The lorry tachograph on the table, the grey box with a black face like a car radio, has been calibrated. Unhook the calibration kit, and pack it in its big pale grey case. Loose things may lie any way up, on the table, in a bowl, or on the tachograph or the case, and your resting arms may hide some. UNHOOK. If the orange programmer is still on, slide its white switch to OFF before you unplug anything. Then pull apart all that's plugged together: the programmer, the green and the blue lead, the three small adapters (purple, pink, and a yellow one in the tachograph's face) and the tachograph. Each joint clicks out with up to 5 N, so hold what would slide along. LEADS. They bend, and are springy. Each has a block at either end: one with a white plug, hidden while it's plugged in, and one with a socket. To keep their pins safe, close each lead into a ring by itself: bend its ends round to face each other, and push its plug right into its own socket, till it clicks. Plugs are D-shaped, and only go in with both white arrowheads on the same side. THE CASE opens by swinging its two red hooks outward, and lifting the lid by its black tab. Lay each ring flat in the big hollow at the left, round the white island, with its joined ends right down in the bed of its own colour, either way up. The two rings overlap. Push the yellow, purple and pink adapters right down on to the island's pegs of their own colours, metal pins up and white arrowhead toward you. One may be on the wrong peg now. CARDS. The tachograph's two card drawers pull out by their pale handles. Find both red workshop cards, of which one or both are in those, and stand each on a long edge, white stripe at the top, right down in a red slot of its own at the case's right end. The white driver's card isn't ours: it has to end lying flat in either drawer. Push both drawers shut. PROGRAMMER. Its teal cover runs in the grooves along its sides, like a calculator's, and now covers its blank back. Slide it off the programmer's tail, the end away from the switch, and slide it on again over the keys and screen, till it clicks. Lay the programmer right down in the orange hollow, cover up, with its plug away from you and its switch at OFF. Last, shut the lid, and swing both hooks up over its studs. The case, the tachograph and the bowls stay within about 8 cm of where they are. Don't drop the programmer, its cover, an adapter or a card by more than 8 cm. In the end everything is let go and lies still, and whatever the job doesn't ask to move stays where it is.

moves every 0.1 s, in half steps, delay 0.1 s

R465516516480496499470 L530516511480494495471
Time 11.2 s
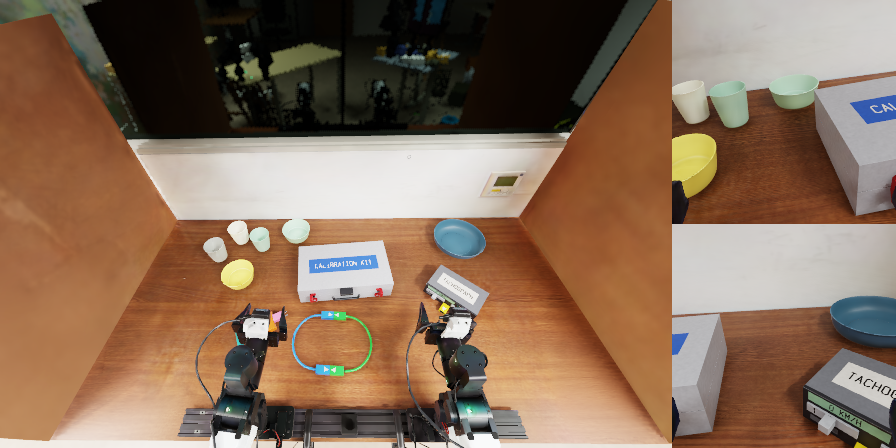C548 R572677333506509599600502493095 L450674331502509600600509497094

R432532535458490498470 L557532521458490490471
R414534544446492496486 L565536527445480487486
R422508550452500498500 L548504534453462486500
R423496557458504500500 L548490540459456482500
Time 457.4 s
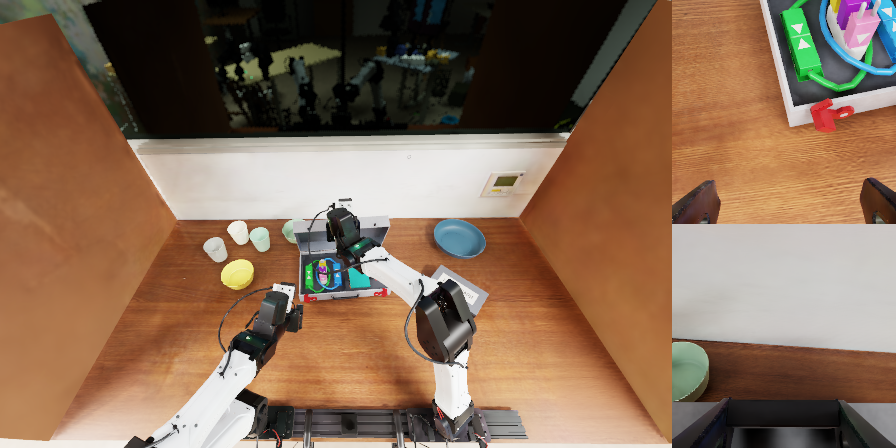C548 R503659400495539592600498506044 L464689340508567574599500490065

R512538406
R512540410
R510548410
R510556410498500498500
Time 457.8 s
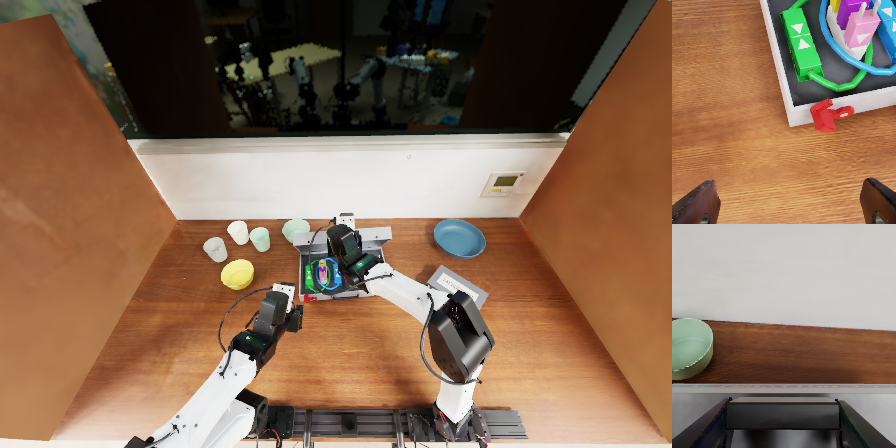C548 R504662388495538592600498506044 L464689340508567574599500490065

R510552422
R509560426494500498500
R509568424494500496500
R510582420492500496500
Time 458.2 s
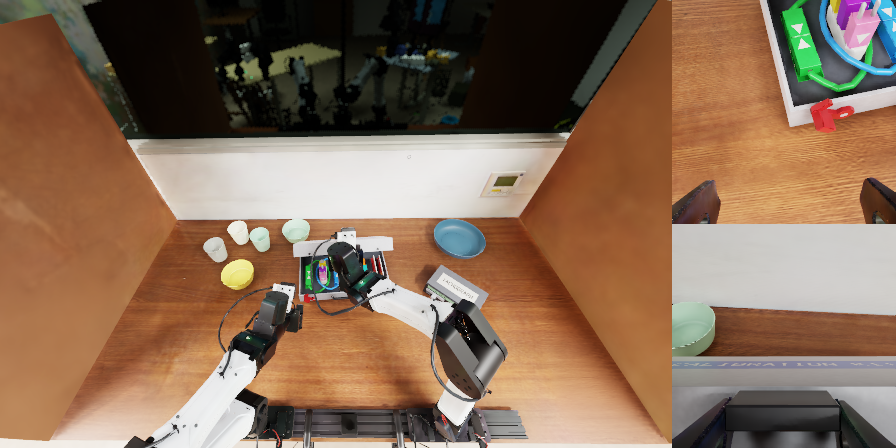C548 R505667379495536593600498506044 L464689340508567574599500490065

R510590420492500496500
R507598424490498494500
R509608426490498492500
R507614430488496489500
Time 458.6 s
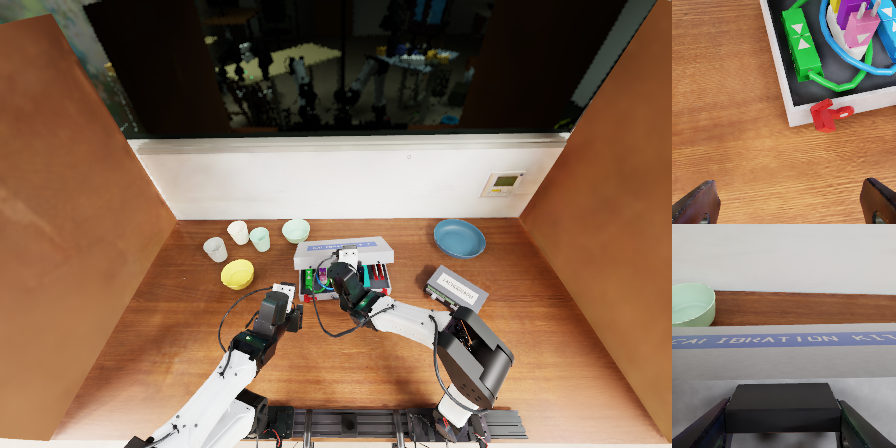C548 R506675370496534594600500505045 L464689340508567574599500490065

R509624434487496487500
R509628440487494487500
R508628446487494485500
R508616454485494485500
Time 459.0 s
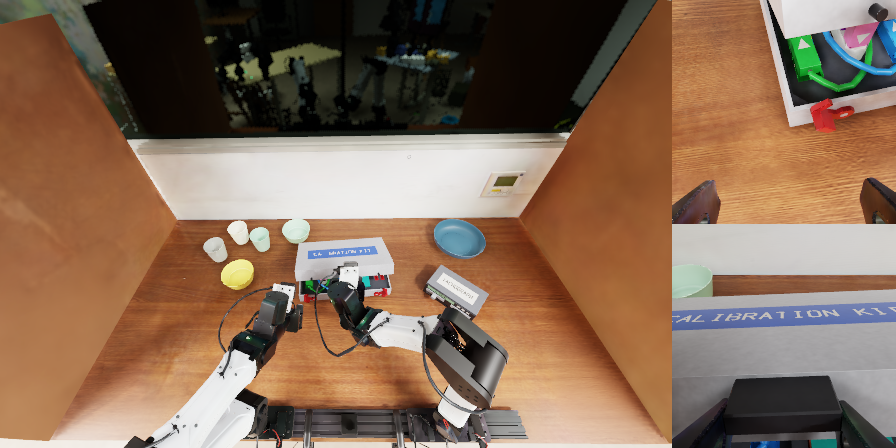C548 R506685363497532595600501503045 L464689340508567574599500490065

R508608462483492485500
R507596470485490485500
R505588472487490487500
R503574476487488487500
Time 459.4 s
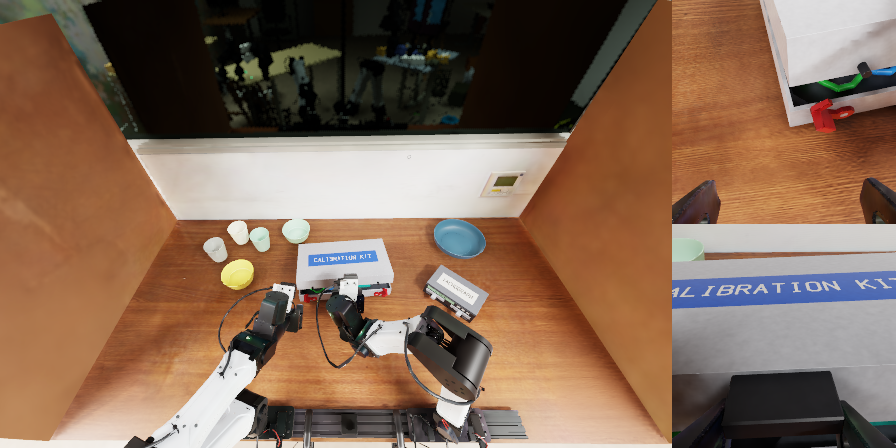C548 R506694359498533594600500502045 L464689340508567574599500490065

R503566480487488487500
R503556482489488487500
R503558482489488487500
R503558482489488485500
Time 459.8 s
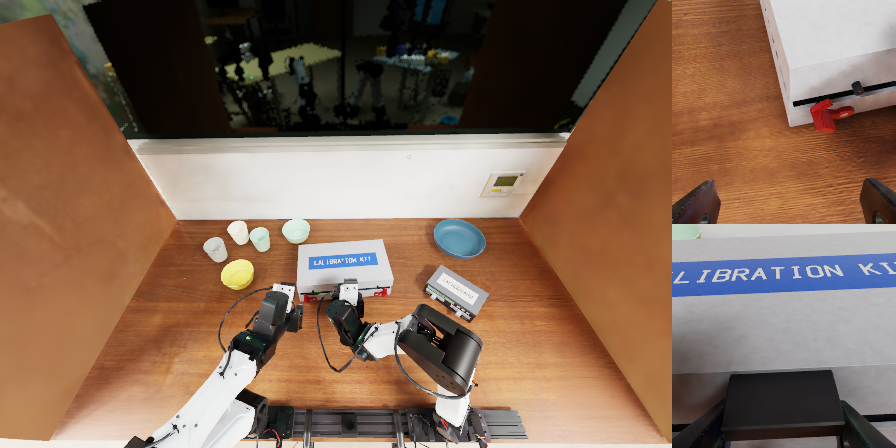C548 R506699358498535594600500502045 L464689340508567574599500490065

R503554482489488485500
R503552484491488486500
R503544484491488488500
R503538486491488488500
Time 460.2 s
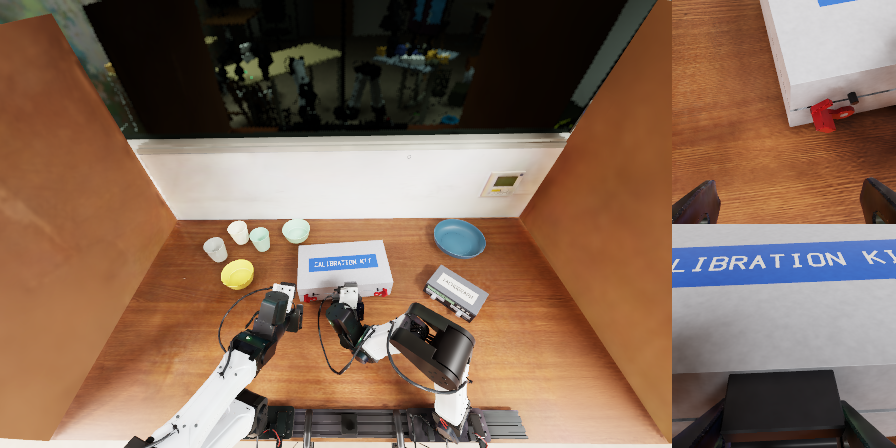C548 R507703357498536593600500502045 L464689340508567574599500490065

R503530486493488488500
R503530486493488488500
R503530486491488488500
R503530486491488488500
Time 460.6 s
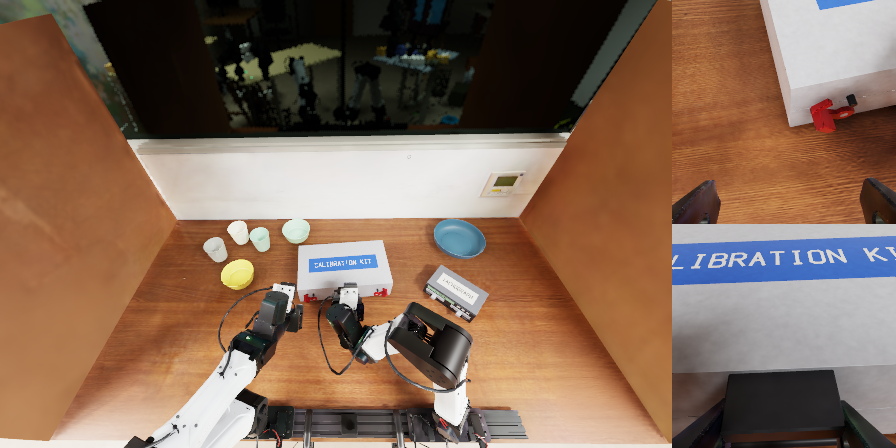C548 R507704357498536593600500502045 L464689340508567574599500490065

R503530486491488488500
R503530486491488488500
R503530486491488488500
R502534490492492490500
R500538494496494494500
R498542496496496496500
R500542494494496496500
R498542494490494498500
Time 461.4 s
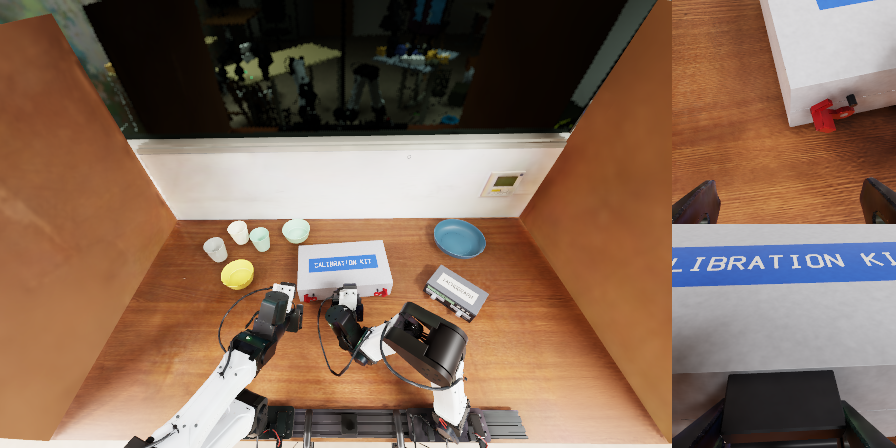C548 R507704357500533595600498501045 L464689340508567574599500490065

R498542494490492500500
R498542494488492499500
R498542494488492499500
R498542494488492499500
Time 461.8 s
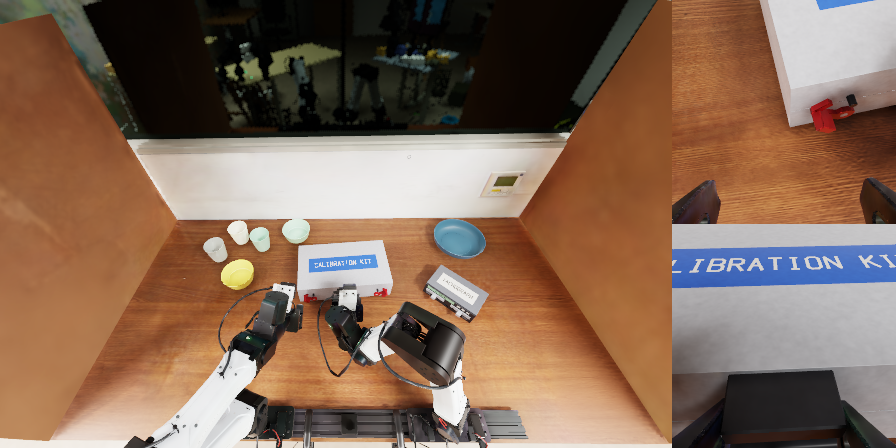C548 R507704358501532595600498500045 L464689340508567574599500490065

R498542494488492499500
R498542494488492499500
R498522496494496500521
R498500500500500500521
R502492500502502500512
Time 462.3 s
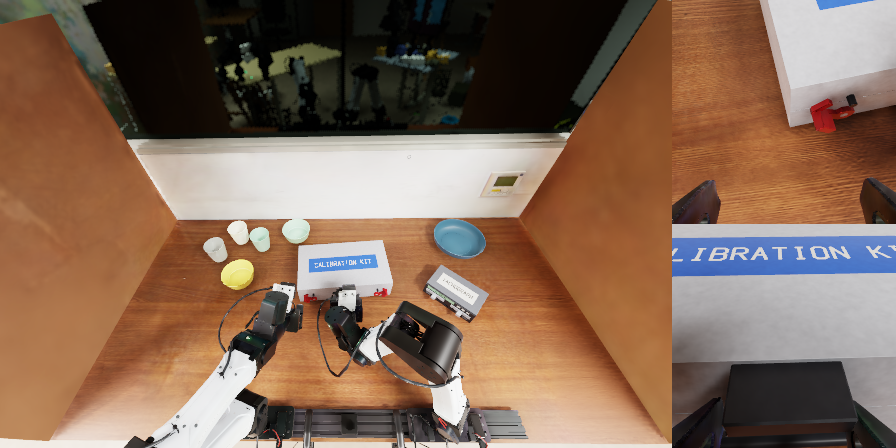C548 R506706357500533594600496501059 L464689340508567574599500490065

R500480502504502504500
R505476472 L512502503500492490500
R508468446 L524506505499486480500
R533448441496502508500 L530510505497482472500
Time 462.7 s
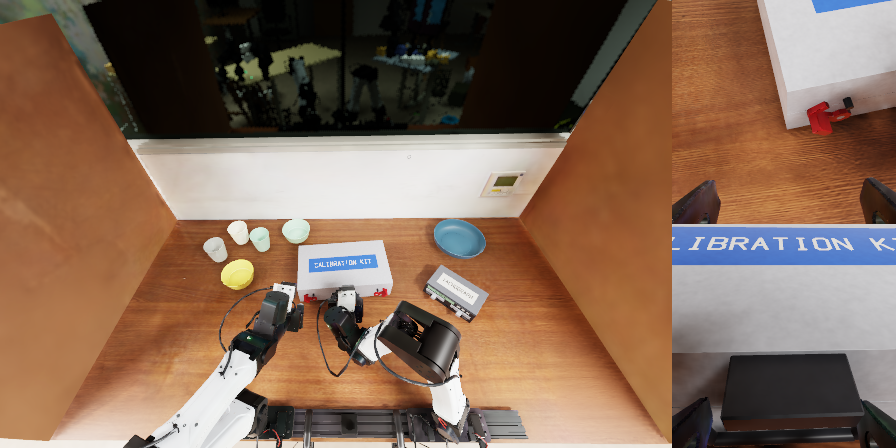C548 R506707356500534594600494502065 L465689340509567574599498490065

R554430448491500516500 L524512503497476472500
R553432468493502522500 L516510501497478476500
R557446479489498524500 L512514501497478478500
R573466487479496521500 L510516500497478480500
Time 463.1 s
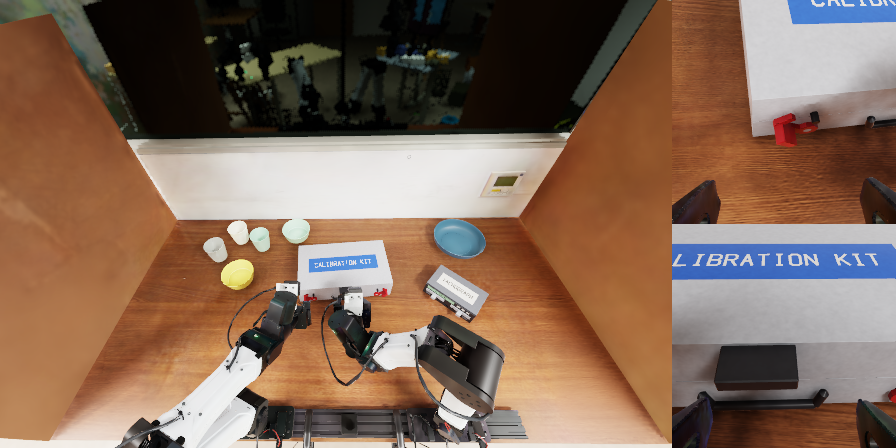C548 R511697349499539592600497503065 L471689342513565575599484496065

R583470488475492521500 L512520499495478480500
R577472489475490527500 L506528500495480484500
R573486485473486527500 L502534502495482488500
R571500481471484525500 L500540500494486492500
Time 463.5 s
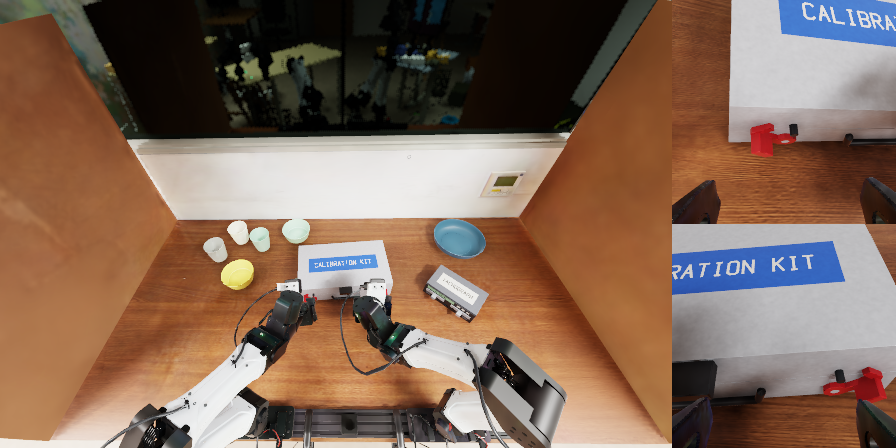C548 R527692350497551586600504501065 L474689344515563576596473503065

R537506480479482519500 L494540494492490496500
R523518483483480517500 L490544492492492500500
R523534485483482513500 L488546491492494502500
R533538485482484509500 L488548489492494504500
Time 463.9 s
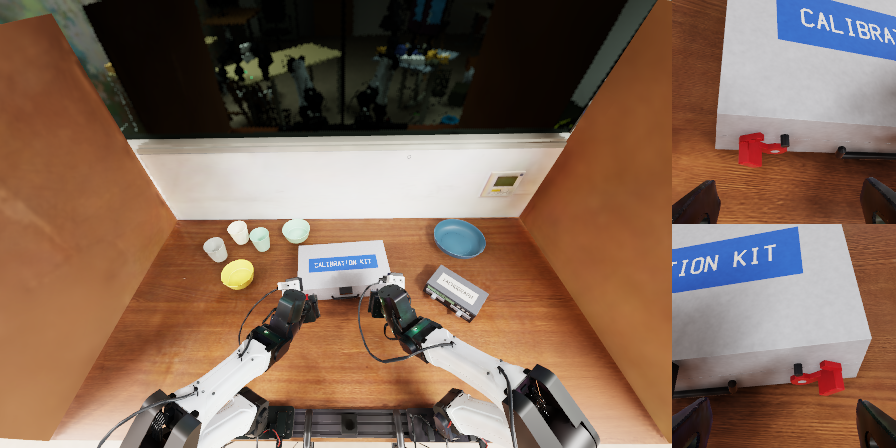C548 R536692350489559580599515502065 L475690346515561577595469506065

R525532483486484507500 L487546487492494504500
R511522482492486506500 L485540487492494504500
R499524484494488504500 L485538487492496504500
R497526486496490504500 L486538489494496504500
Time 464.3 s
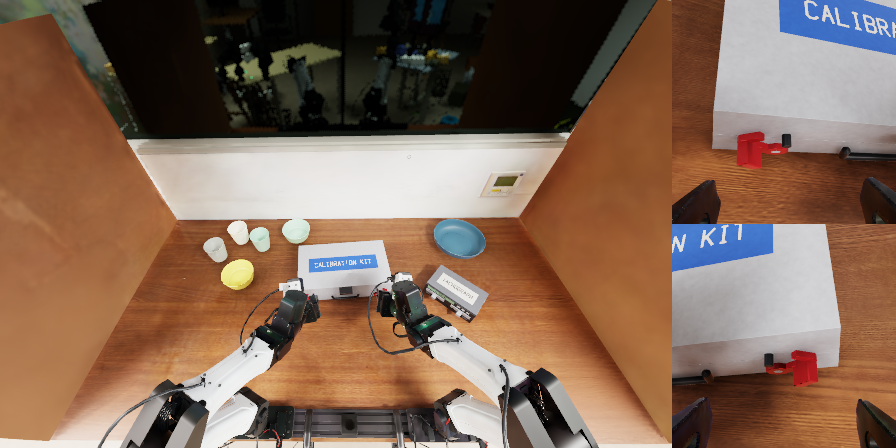C548 R540695350485564575598518504065 L476693347515562577595468507065

R498530490498494502500 L489540487492496506500
R500532490 L487542485492496506500
R502534490 L485540487492496506500
R502532490 L485538487494496504500
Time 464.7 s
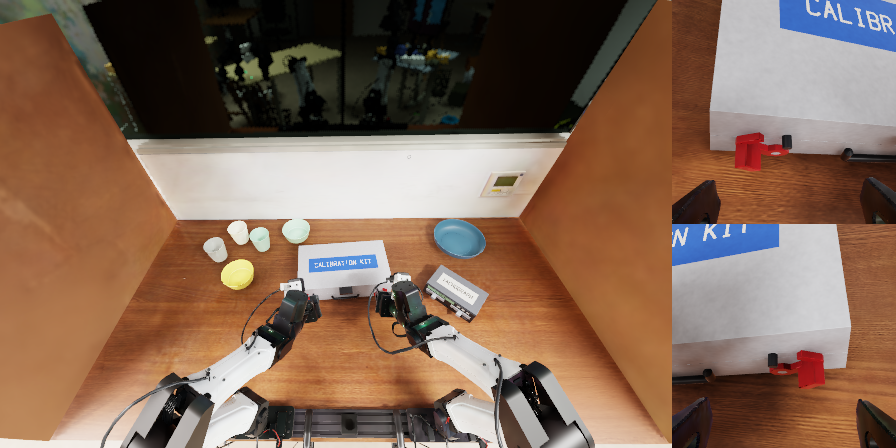C548 R539697351483564575598519506065 L476694347515562577595468507065

R502530490 L485538487492496506500
R505524488 L485536485492496506500
R507520486 L485532485492496506500
R507516484 L485528485494496504500
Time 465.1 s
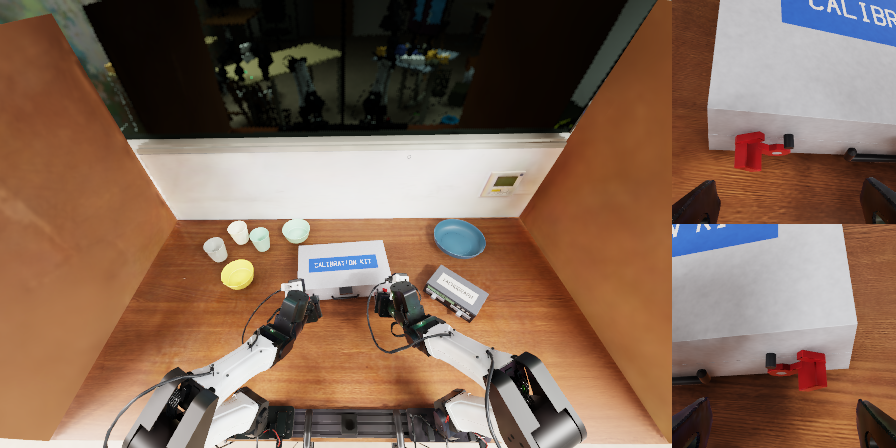C548 R539700352483564575598519506065 L476696348515562577595469507065

R505514484 L485526485494496504500
R505514484 L485528485494496504500
R505514486 L485528483494496504500
R505508488 L487522487496496504500
